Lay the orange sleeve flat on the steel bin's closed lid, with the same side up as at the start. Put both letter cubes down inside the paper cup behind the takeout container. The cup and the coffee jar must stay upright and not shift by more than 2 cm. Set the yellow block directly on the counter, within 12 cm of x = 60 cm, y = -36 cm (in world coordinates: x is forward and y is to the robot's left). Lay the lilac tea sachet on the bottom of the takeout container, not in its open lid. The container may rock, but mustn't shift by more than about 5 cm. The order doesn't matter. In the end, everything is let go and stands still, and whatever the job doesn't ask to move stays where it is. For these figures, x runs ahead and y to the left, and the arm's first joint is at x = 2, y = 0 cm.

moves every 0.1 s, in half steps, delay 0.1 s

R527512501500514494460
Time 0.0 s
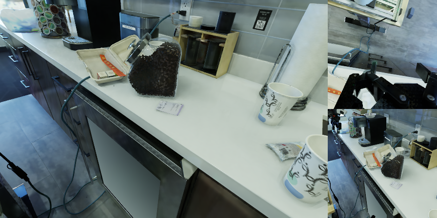C535 R358503409481598493413486547088e326431303

R557524500498528487460
R557524500498528487460
R572530499499534483465
R582534500499540478475
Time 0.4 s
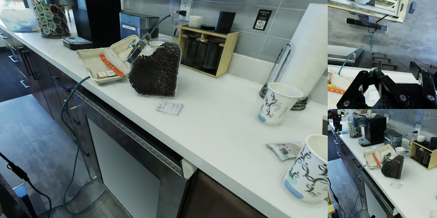C535 R364506409484599494418490557057e325431304

R568526499500532481484
R573530497498534480493
R578532499497538478500
R566526499498532480500
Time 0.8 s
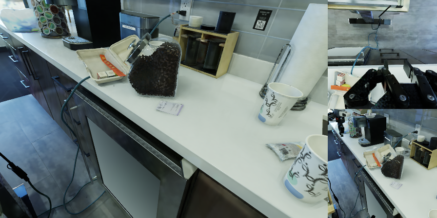C535 R374510409491600496429497570041e325431306

R572530499498534480500
R580532499497540478500
R566526499498532480500
R572530499496534480500
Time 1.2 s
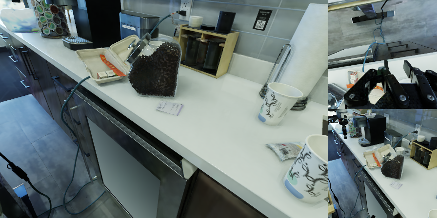C535 R383514409499600496442503582040e324430309

R580532499497538478500
R566524499498532480500
R575528497498534480500
R581532497497540478500
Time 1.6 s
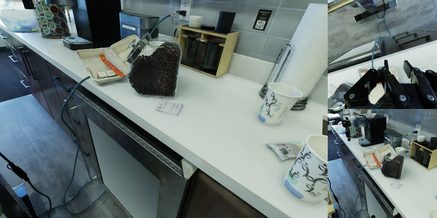C535 R392518409506600495456507590040e324430313

R566526497498532480500
R572530499498534480500
R580532499499538478500
R566524499497530482500
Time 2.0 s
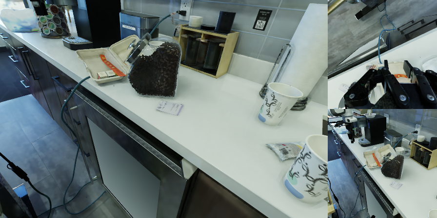C535 R402522409514599492474511596040e326429318

R572528499497534482500
R580530499496538480500
R567522501497532482500
R574524506498534480500
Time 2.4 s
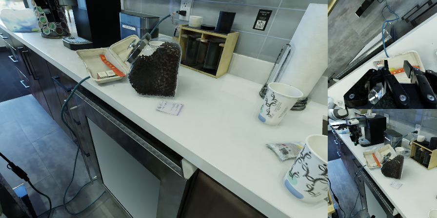C535 R411527407520597488491514599040e329428323

R584524507499538478500
R569516508499530483500
R577522509499534483500
R585526510498538480500
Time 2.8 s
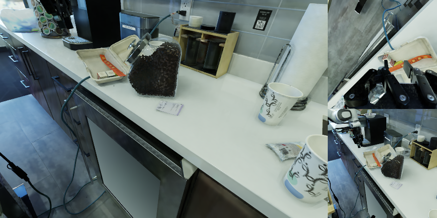C535 R420531407526595484509515599040e334428328

R570518511499530485500
R577524511499534483500
R585528511500538481500
R570520511499530483500
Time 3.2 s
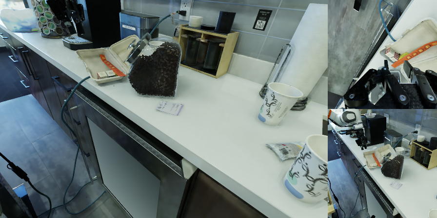C535 R430534406531592477527514595040e341428333

R576528513499532483500
R582532513500538481500
R566524511501530485500
R571534509499534485500
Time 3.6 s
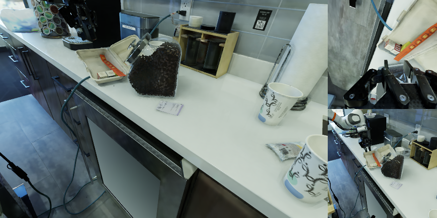C535 R439539407535590472543511589040e350429339

R576540506497540482500
R577546503496544480500
R572548505497542482500
R566546505497536484500
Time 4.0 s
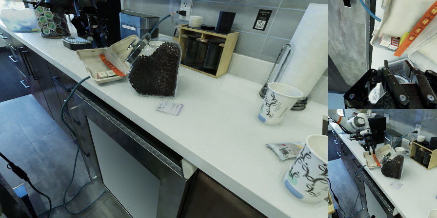C535 R448545407537586466560506580040e360432343

R549530504497526491500
R544522502497522491500
R538514500497520491500
R536510499497518491500
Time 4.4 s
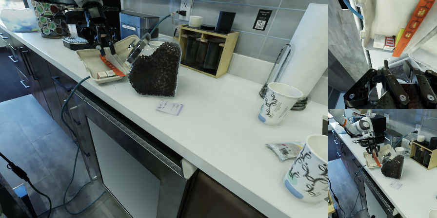C535 R453551408536585462569503572040e369436347

R532510498496516492500
R528510499496514492500
R525508500496512492500
R525508500496512492500
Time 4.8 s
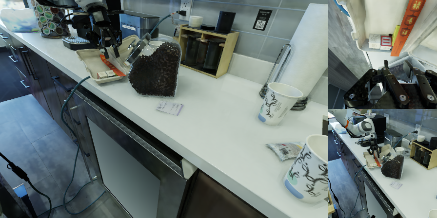C535 R457553407536584459574501567040e372438349

R523508499496512494500
R521504501496510494500
R517500499495508496500
R513496500495504496500
